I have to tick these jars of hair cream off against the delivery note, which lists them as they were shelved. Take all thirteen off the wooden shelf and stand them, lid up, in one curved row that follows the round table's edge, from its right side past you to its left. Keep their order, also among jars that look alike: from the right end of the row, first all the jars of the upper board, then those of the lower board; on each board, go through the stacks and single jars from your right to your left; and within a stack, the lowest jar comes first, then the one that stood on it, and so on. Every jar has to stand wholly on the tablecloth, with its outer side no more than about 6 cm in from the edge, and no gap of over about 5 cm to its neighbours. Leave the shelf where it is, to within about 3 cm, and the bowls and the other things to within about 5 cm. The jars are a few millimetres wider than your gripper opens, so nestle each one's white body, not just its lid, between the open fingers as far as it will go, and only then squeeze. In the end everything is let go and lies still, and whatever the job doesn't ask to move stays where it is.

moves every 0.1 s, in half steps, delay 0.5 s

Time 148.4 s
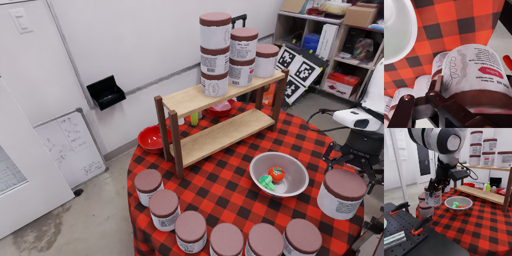C539 R599637344479593468574493433085e687501317

R454570533506484513490
R452564535508486513490
R454558535508490513490
R454550535508492513490
R456542532506496511490
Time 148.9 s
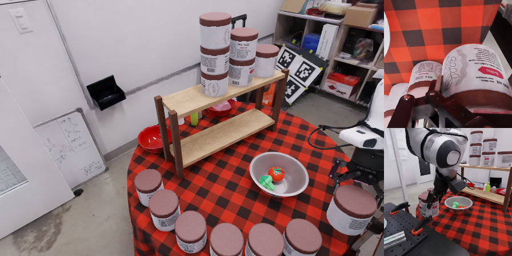C539 R605650340483592464582493443086e687506323

R458534532505500509490
R460528532505502509490
R460522532507502509490
R462520532507502509490
R462518530507502509490
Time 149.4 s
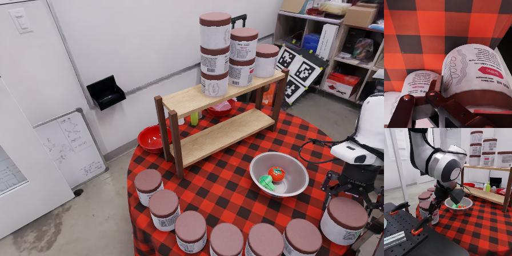C539 R603661340484592463586495450086e684513334

R464520529507502509490
R463518527507502509490
R463512527505502509490
R463508527505502509490
R464504529507502509490e490514516
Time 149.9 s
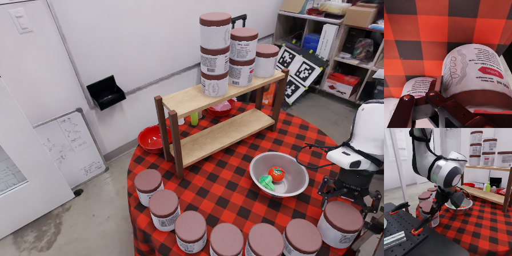C539 R602665340484592463587495450086e683517338

R466502529507502507490e490510514
R468502529507500507490
R468500529507500507490
R473500524505502505490
R480500515
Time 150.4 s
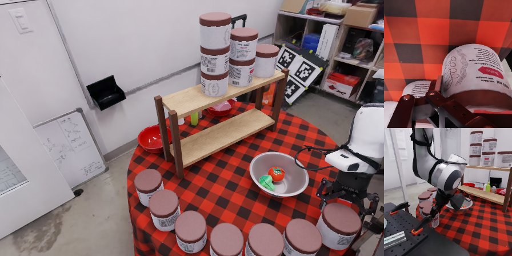C539 R602667340483591463586496450086e682519340

R489500506
R494500501
hold
hold
hold
